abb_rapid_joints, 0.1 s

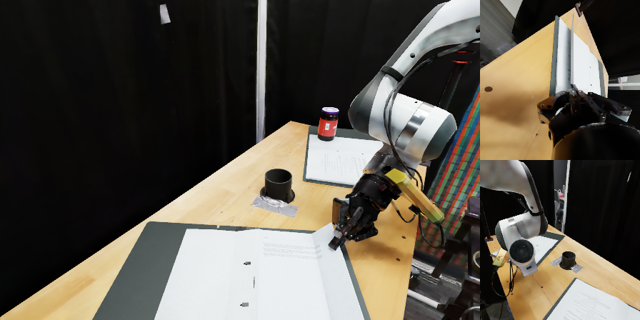R joints -27 31 41 -139 98 153 -46, 445 236 45, 19 74 -64, 61 42 67, 2. Camera 358 661 474, 55 -67 -50, -77 -63 -1
MoveAbsJ [-27.5,31.2,41.1,-138.8,97.6,153.0,-45.9], vmax, fine, tool0;
g_MoveTo 1.7;

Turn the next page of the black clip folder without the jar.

MoveAbsJ [-27.6,26.7,42.3,-139.7,92.1,152.9,-36.2], vmax, fine, tool0;
g_MoveTo 0.0;
